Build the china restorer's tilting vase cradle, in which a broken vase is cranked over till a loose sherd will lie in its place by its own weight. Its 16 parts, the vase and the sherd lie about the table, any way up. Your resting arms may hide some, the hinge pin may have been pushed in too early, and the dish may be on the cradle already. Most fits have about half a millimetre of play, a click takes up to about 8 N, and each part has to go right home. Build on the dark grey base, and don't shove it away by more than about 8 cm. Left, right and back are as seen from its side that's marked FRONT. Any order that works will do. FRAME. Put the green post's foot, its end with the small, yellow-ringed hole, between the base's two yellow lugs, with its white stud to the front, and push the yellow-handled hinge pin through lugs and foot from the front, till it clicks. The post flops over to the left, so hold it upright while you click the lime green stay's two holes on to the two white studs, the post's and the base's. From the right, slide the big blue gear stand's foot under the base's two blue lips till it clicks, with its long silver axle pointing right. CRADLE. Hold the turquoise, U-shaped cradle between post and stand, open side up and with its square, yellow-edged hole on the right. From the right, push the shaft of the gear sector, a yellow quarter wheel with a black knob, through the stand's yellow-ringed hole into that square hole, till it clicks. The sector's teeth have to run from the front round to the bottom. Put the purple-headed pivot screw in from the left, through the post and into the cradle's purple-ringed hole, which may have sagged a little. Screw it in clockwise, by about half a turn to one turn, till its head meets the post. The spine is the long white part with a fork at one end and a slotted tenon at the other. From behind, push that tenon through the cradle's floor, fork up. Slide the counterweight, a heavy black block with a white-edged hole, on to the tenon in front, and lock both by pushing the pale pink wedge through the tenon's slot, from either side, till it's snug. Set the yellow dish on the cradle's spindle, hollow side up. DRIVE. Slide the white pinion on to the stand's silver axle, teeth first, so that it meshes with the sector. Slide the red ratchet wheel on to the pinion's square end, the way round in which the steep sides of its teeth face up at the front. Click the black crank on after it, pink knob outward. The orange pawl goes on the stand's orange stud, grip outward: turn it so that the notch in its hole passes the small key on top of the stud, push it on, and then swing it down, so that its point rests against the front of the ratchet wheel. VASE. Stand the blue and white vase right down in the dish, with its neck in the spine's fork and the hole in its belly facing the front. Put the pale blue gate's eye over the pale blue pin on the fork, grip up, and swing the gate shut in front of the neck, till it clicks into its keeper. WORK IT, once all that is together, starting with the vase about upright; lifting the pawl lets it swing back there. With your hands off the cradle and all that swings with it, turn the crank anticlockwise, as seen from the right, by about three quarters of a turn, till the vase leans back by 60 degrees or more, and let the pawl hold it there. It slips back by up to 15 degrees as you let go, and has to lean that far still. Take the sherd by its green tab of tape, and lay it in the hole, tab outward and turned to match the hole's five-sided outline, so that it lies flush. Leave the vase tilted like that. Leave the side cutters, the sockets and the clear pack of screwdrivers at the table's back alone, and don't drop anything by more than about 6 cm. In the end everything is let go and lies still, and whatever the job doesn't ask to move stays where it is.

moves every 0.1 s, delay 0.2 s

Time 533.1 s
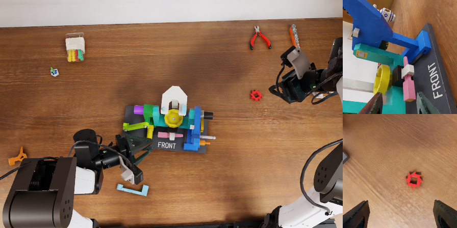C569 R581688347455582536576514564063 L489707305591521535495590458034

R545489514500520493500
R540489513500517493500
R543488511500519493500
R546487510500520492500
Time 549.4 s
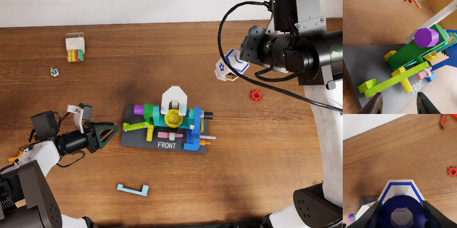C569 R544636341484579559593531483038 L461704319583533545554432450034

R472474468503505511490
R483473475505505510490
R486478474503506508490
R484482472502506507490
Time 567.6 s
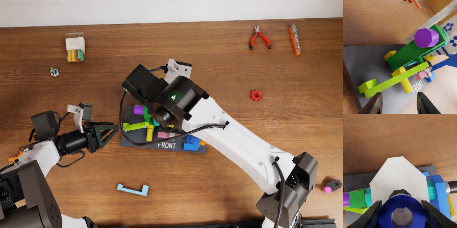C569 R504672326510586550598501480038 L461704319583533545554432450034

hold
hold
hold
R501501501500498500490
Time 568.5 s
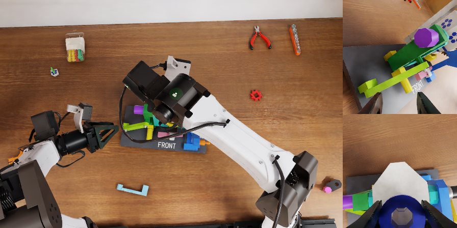C569 R504672328508586551598502482038 L461704319583533545554432450034

R503502498
R503502498
R503502498
R503502498
R503501498
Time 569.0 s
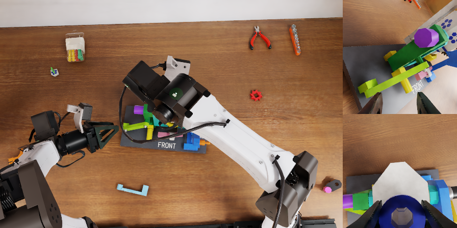C569 R503672328508586551598502483038 L461704319583533545554432450034

R503499499
R503499499
R503499499
R502500499
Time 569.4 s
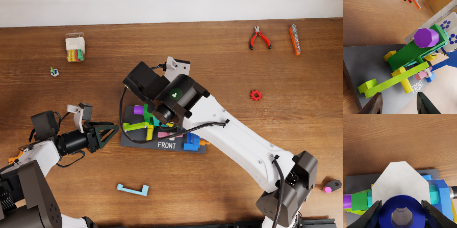C569 R504673328508586551598501483038 L461704319583533545554432450034

R502500499
hold
R500497500
R500496500
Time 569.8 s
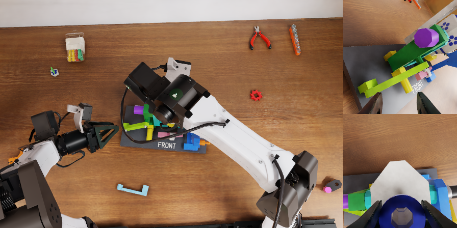C569 R504674328509586550598500482038 L461704319583533545554432450034

R499498499
R498500498
R498502498501499500490
R498504499
R499503500
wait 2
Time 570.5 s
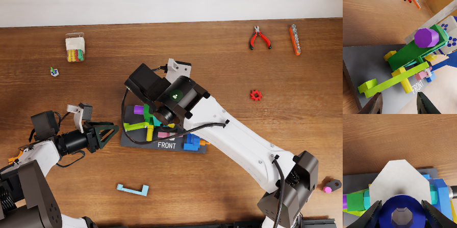C569 R504675327509586550598500482038 L461704319583533545554432450034

hold
R499501499
R499503498
R499505497
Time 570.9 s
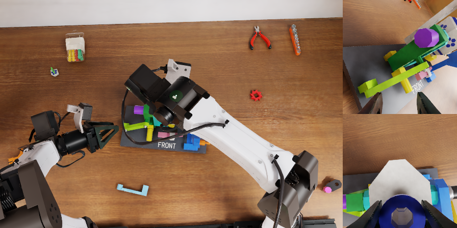C569 R504675327509586550598500483038 L461704319583533545554432450034

R498506497499500499490
R498506497
R497506498
R497506498
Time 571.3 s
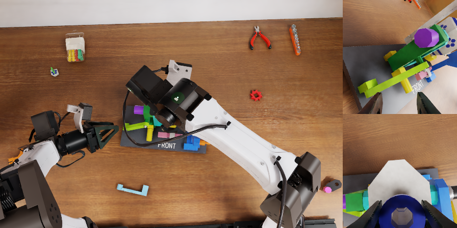C569 R505675327508586551598501483038 L461704319583533545554432450034

R497506498
R497506498
R497506498
R497506498
R498506498
R498506499
R498506499
R498505499
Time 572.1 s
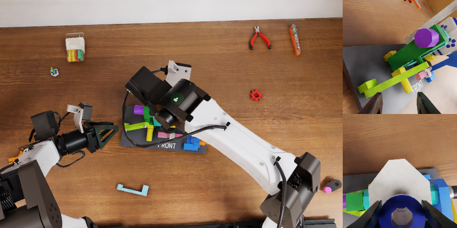C569 R504675327508585552598501483038 L461704319583533545554432450034

R499505499
R498505500
R498505500
R498505500
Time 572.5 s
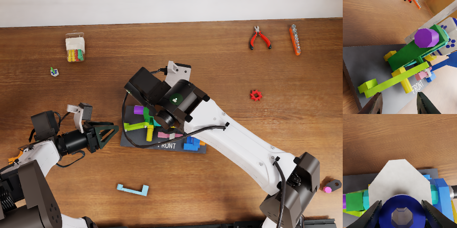C569 R504675327509585552598501483038 L461704319583533545554432450034

R499505499
R499505499
R499504499
R499504499
R499504499
R499504499
R500504499
R500504499
R500501500500500500490
R501499501
R501499501501496500490
R501499501501492500490
R501499501500493500490
R502499500500495500490
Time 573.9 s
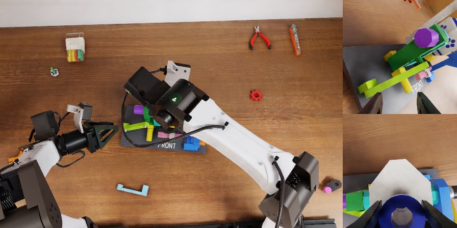C569 R504675327508585552599500484038 L461704319583533545554432450034

R503499500
R503499500
R504499501
R504499501
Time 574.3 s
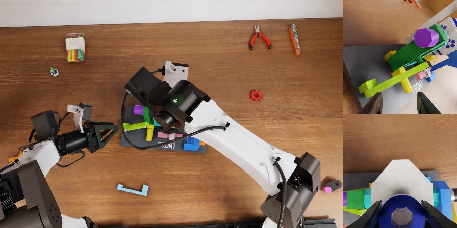C569 R504675327507585552599499488038 L461704319583533545554432450034

R503499500
R502499500
R502499500
R502499500
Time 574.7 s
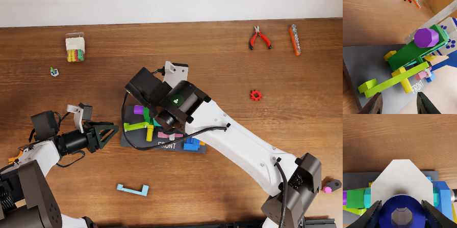C569 R504675327507585552599499489038 L461704319583533545554432450034

R502499500
R502499500
R502499500
R502499500500500501524
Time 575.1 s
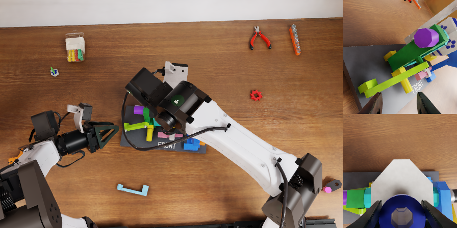C569 R504675327506585553599499489038 L461704319583533545554432450034

R502499500500500501524
R502497500500500501516
R504497499
R504497499
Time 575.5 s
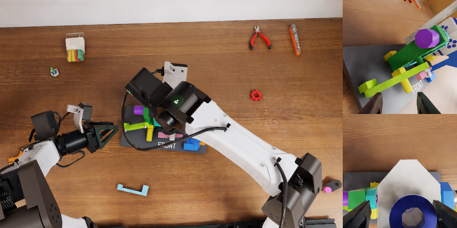C569 R503676327505585553599500490060 L461704319583533545554432450034

R503497498
R502493496
R501490494
R499487494
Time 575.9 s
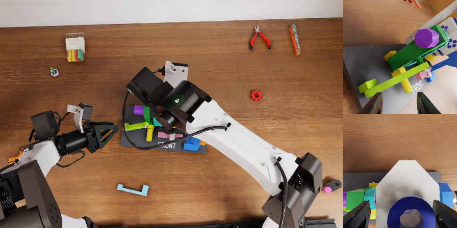C569 R504676327506585552599500490061 L461704319583533545554432450034

R499485494
R496479492
R494474489503501502500
R491475492504501503500
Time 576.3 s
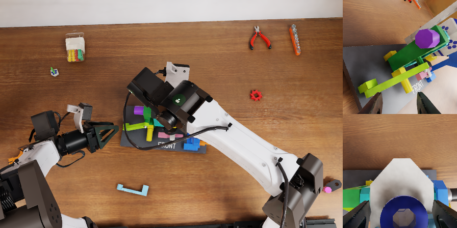C569 R505676326508586551599497490061 L461704319583533545554432450034

R489478498506500505500
R491481502506500504500
R493482502505500503500
R493482503505500504500
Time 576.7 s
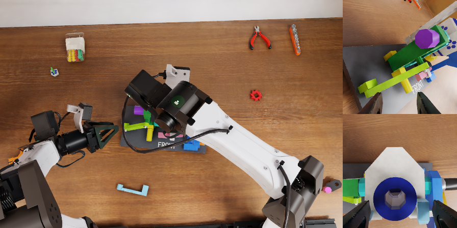C569 R505674323509587548599496489061 L461704319583533545554432450034

R492482503506500504500
R493486503505500503500
R496488504504501502500
R499491504504501501500
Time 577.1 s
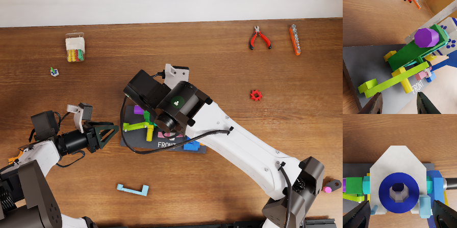C569 R504672322507587549599497490061 L461704319583533545554432450034

R501495504
R502499502
hold
hold
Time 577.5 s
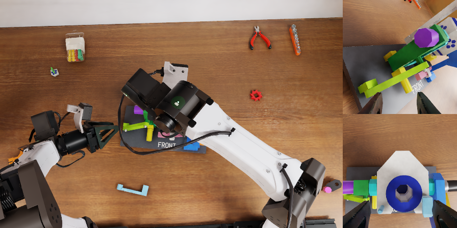C569 R503670323506585552599499489061 L461704319583533545554432450034

hold
hold
L502510499496497502496
L504520498493495504500
L494519493484491505500
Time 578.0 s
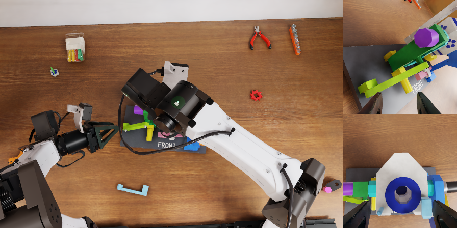C569 R503669323507585552599499489061 L461704320582533546555433450033

L483513489477487506500
L472500489478487509500
L465488493483487512500
L464480491486490514500
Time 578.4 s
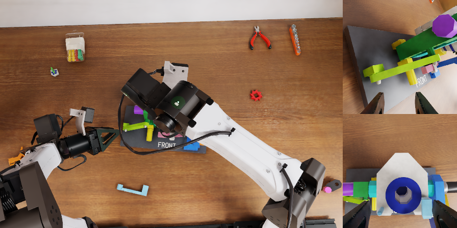C569 R503669324506585553599499489061 L460708316579543544559426468030

L468478484485493514500
L477477477485497514500
L485476473485500515500
L497479470485504515500
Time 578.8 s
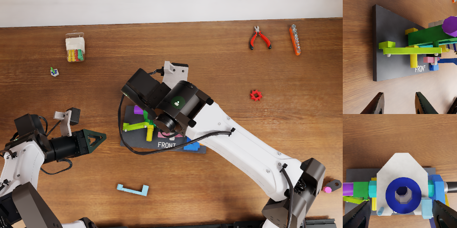C569 R503669324506585553599499489061 L452702309571559539566425494030

L504481470485506516500
L503489480490506513500
L508491479490507513500
L513492474487507513500
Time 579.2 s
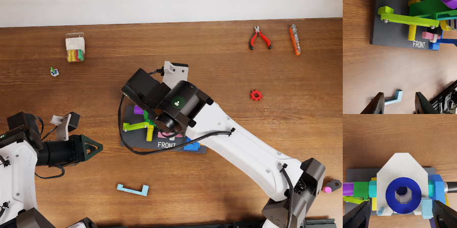C569 R503669324506585553599499489061 L453695299566572524573432505030

L511493479490506512500
L511494481492506514500
L516496477490508516500
L522498471490511519500
